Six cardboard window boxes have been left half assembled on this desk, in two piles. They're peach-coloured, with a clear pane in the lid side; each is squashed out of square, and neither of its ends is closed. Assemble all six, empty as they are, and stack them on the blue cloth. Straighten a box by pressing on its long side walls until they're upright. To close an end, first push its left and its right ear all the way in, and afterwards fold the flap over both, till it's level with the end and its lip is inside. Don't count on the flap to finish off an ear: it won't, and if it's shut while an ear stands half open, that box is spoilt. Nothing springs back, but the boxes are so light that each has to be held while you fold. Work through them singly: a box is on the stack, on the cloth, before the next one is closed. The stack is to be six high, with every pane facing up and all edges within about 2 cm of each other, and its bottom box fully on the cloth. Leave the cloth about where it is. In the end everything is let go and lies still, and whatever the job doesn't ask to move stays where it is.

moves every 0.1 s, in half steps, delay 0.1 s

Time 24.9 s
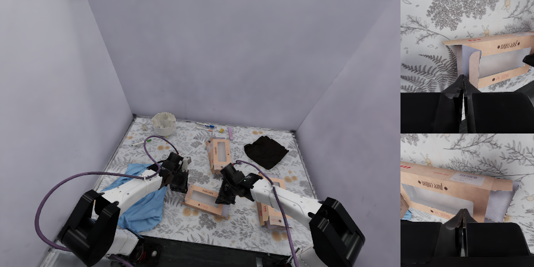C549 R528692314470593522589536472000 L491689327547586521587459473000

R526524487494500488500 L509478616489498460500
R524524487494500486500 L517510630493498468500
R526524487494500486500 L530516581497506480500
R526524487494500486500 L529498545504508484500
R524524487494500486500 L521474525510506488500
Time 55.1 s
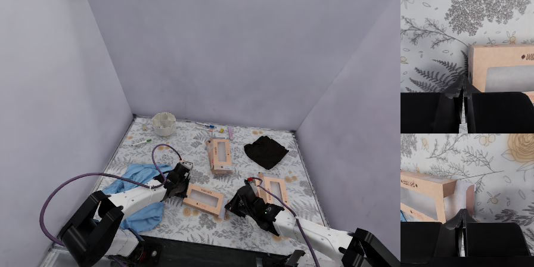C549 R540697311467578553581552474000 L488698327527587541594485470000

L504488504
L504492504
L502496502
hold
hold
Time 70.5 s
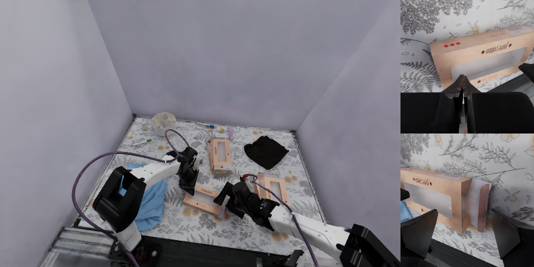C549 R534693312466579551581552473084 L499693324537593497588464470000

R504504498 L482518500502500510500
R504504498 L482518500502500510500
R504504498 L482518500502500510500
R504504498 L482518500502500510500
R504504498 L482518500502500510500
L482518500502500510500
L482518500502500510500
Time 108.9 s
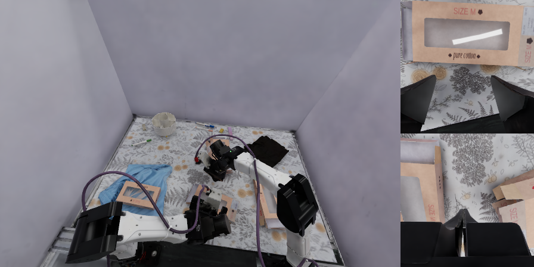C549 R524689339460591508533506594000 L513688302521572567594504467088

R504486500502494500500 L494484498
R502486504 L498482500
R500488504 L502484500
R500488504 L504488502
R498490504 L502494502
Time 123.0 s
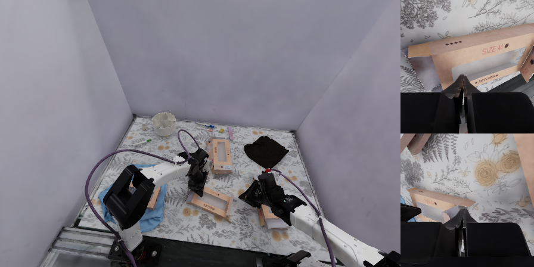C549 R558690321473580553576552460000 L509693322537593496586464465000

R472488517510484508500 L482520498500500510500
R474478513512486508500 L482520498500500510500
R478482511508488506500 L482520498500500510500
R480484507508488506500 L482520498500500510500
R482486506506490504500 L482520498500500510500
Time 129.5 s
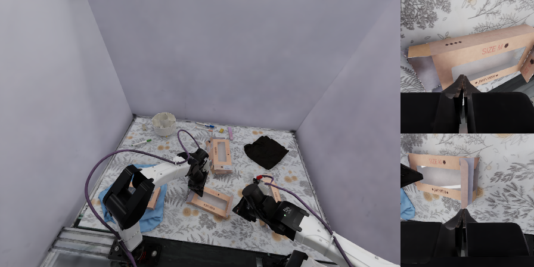C549 R543676302481586547587537467000 L509693323537593496586464464000

R540516489487508468500 L482520496498500512500
R542516487493508476500 L482520496498500512500
R536512489495506480500 L482520496500500510500
R532510493498506482500 L482520496498500512500
R528508493498506484500 L482520496498500512500
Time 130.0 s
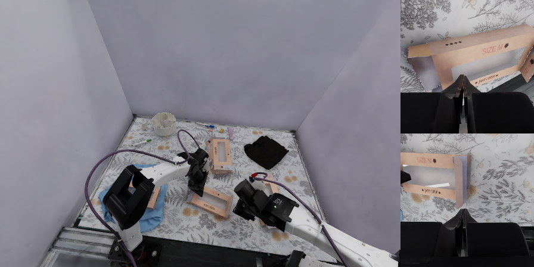C549 R546677301490590543590527465000 L509693323537593496586464464000

R524508495498506486500 L482520496498500512500
R516506498498504492500 L482520496498500512500
R508504500 L482520496498500512500
L482520496500500510500
L482520496498500512500
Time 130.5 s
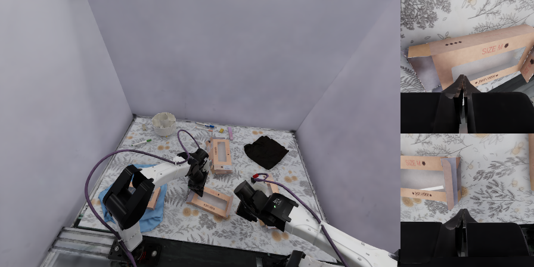C549 R548678300495590542590522463000 L509693323537593496586464464000

L482520496498500512500
L482520496498500512500
L482520496498500512500
L482520496498500512500
L482520496500500510500
L482520496498500512500
L482520496498500512500
L482520496498500512500
R496498500 L482520496498500512500
R496498500500500498500 L482520496498500512500
R496498500 L482520496498500512500
L482520496498500512500
L482520496498500512500
R502502496 L482520496500500510500
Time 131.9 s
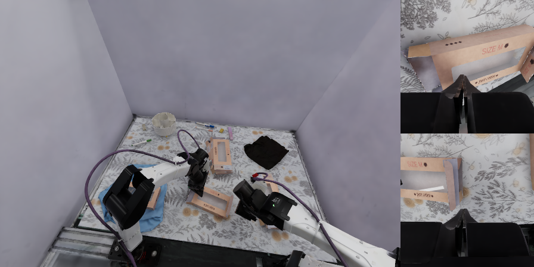C549 R547678301495590542590523463000 L509693323537593496586464464000

R502502496 L482520496498500512500
R504502498 L482520496498500512500
R504502500 L482520496498500512500
R504500500 L482520496498500510500
L482520496498500510500
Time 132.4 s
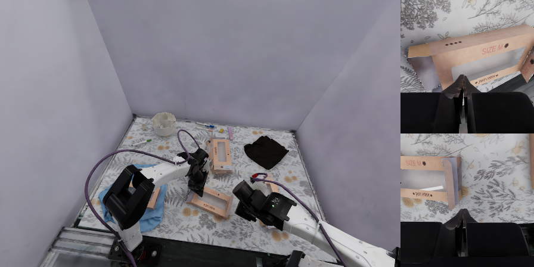C549 R548678300496591542590521463000 L509693323537593496586464464000

L482520496498500512500
L482520496498500512500
L482520496498500512500
L482520496498500510500
L482520496500500512500
L482520496498500512500
R463494533504500504500 L482520496498500512500
R426488568508500508500 L482520496498500512500
R406498585508500508500 L482520496498500512500
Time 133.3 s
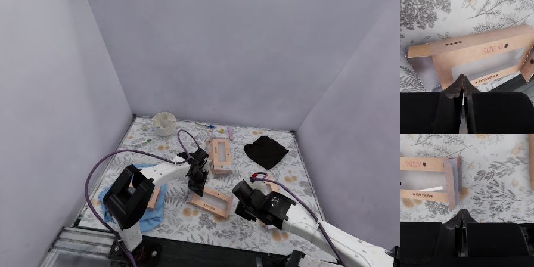C549 R545677303496591542590521463000 L509693323537593496586464464000

R404510585508498510500 L482520496500500510500
R443540550504498504500 L482520496498500512500
R477562521500498500500 L482520496498500512500
R502564500 L482520496498500512500
R518564490498496498500 L482520496498500512500
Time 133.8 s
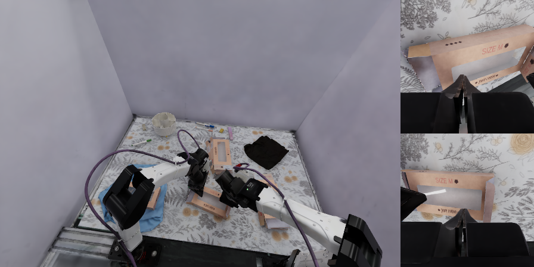C549 R535685312496590543590522463000 L509693323537593496586464464000

R532542481496496500500 L482520496498500512500
R538516481498494504500 L482520496498500512500
R545500475498494506500 L482520496498500512500
R551490469496494508500 L482520496498500510500
R547498473498494508500 L482520496498500512500
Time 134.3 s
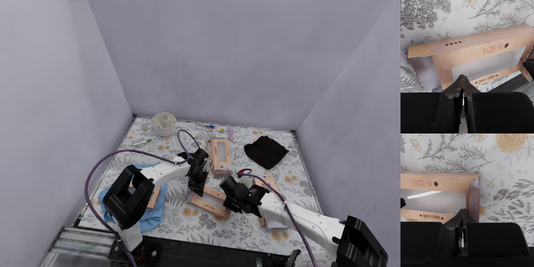C549 R541687310496590543590521462000 L509693323537593496586464464000

R539512477500492508500 L482520496498500512500
R531532479498492506500 L482520496498500512500
R522542483500494506500 L482520496498500512500
R510552488496494504500 L482520496498500512500
R504560488496496502500 L482520496498500512500
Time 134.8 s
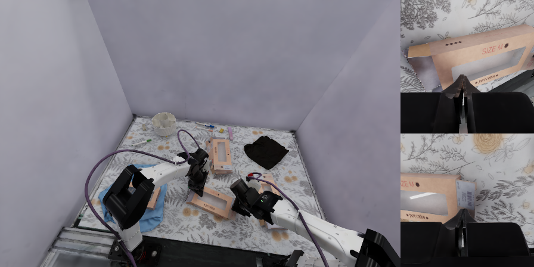C549 R548692307495590543590523462000 L509693323537593496586464464000

R482540504498496504500 L482520496498500512500
R464528517502498504500 L482520496500500510500
R455514521 L482520496498500512500
R449502525504496504500 L482520496498500512500
R468494515504496502500 L482520496498500512500
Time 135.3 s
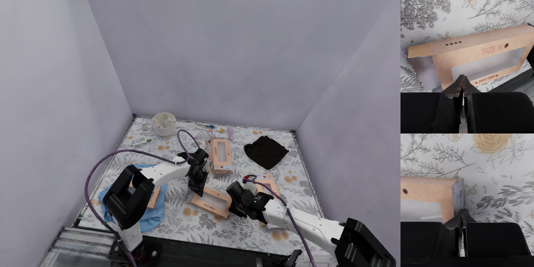C549 R545697308498591541591519463000 L509693323537593496586464464000

R484494504502496504500 L482520496498500512500
R516492482498496506500 L478520495498500512500
R547488459490496504500 L476520491496500514500
R543450467494498508500 L494488516506492510500
R533416479498498510500 L515454542516486504500
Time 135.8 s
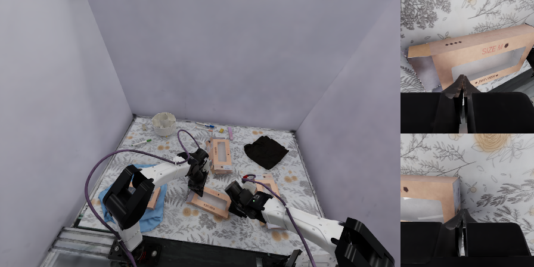C549 R548694306498591541590519462000 L509693323537593496586464464000

R498412498500498508500 L500442500534482493530
R468418513502500504500 L491428458550482481530
R414452504488484510500 L476420423533484459540
R374486489476470517500 L468416423513486448532
R410528502465472533500 L491422460504486442540
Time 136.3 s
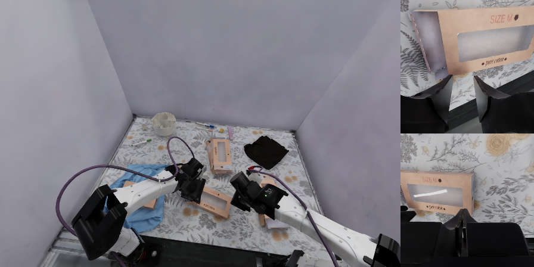C549 R536680310489591541591526467000 L498685313542589516587465465056

R461548523457482551500 L499440466497490446536
R501546524467494543500 L513470466495500462521
R502544512481496527500 L523490473493506472508
R480530485490486514500 L530490489495506478500
R473520477494484510500 L532484495497504480500
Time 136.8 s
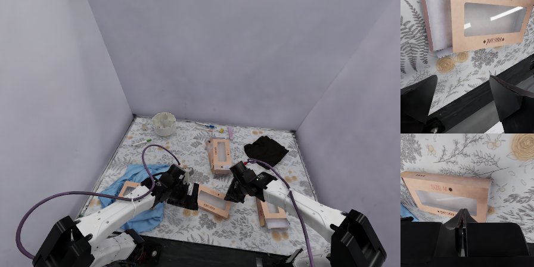C549 R536686315477593528586533460000 L495686308550585516585456469084

R486512482496488508500 L532472501499504480500
R492512486498490506500 L532468501499504480500
R494512484496490506500 L532470499499504480500
R494514484496490506500 L530470499499504480500
R496510484496492504500 L528472499500502482500
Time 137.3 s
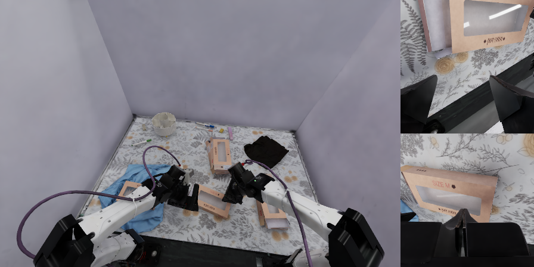C549 R535687314474593526586535462000 L496686308553584516583454468084

R496506490498494504500 L522476499500502486500
R496500496 L514480502500502490500
L508484502
L506488504
L502490506
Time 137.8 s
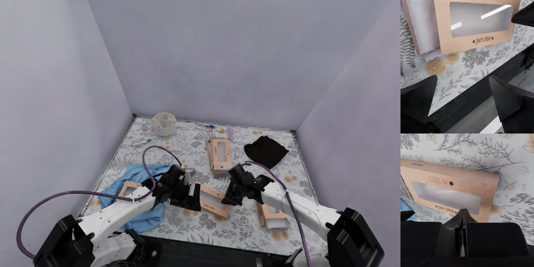C549 R535688313472593525586536465000 L499684307558581513580448468084

L502492506
L500494506
L500496506
hold
hold
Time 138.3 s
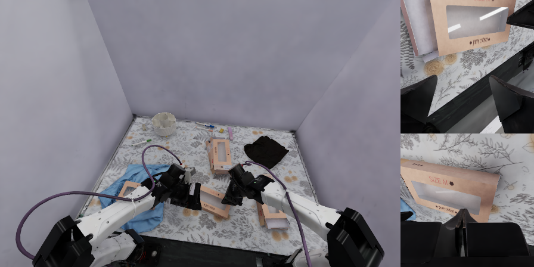C549 R534688313472593525586536465000 L499683308559580514579448468084

L496504500
L496504500
L496504500
L498504498
L498504498
L498504498
L498504498
L498504498
R504508502498496502500 L498516502502496502500
R506516504498492506500 L500530506502494502500
R510526500496492504500 L500544506
R512534498496494500500 L500558502498498502500
R516534498494496494500 L511542524498500500500
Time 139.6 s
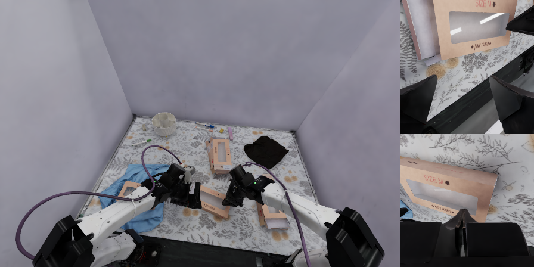C549 R536691311471593522587536466000 L499687309558580516580449468084

R522536493494498490500 L525518547504502498500
R518524494496500492500 L532504561506500496500
R514512492500500494500 L534490569508500494500
R516518492500502492500 L535492555508498494500
R522526489498504488500 L533498539504496498500
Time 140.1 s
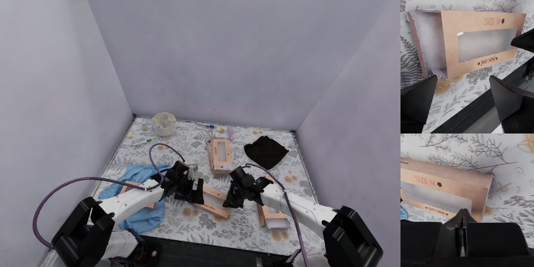C549 R536692311471593522588535467000 L503689318557580517581449469084

R522526491498504486500 L536502517504496500500
R522524491498504486500 L540502509504494500500
R524524491496504486500 L544502499
R524524491496504486500 L544500493502498498500
R522524491496504486500 L532502493502504500500
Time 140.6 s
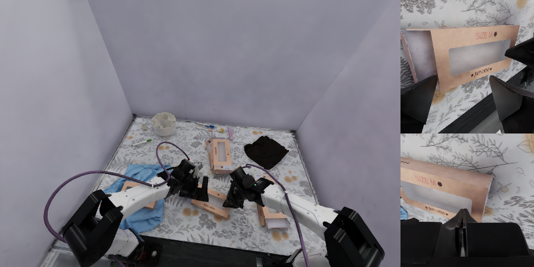C549 R536692311471593523588535467000 L508690318556581519581451468084

R522524491496504486500 L522502493500510498500
R522524491496504488500 L503490522492508496500
R522524491496504488500 L483476550488506496500
R522524491496504488500 L498456588490504494500
R522524491496502488500 L515444610494502494500
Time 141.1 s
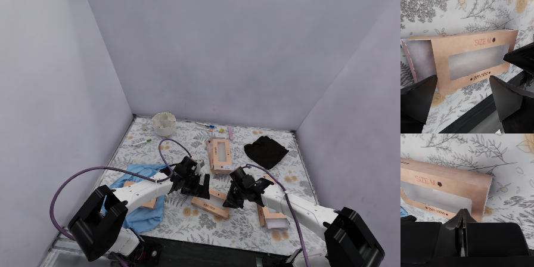C549 R536692311471593523587535466000 L507686327556581519582451470084

R522524491496502488500 L539468599496506496500
R522524491496502488500 L546494589496508496500
R522524491496502488500 L529544547492506500500
R522524491496502488500 L514580518488504502500
R522524491496502488500 L501566476492502500500
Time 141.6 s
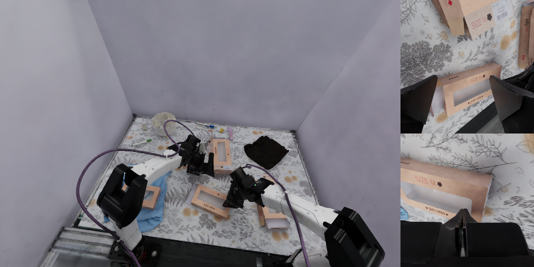C549 R536692311471593523587535466000 L514685345556581518581450469084

R522524491496502488500 L497540456
R522524491496502488500 L488522440500500498500
R522524491496502488500 L484502442504498498500
R522524491496502488500 L497488452508496496500
R522524491496502488500 L503492462506496498500
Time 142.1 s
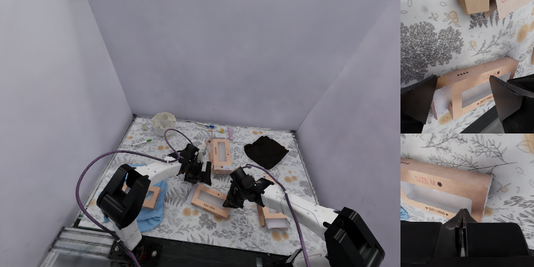C549 R536692311471593523587535466000 L511691336555582517582451470084

R522524491496502488500 L513500470
R522524491496502488500 L519506471
R522524491496502488500 L527504477500498498500
R522524491496502488500 L532500481
R522524491496502488500 L517502478500502498500
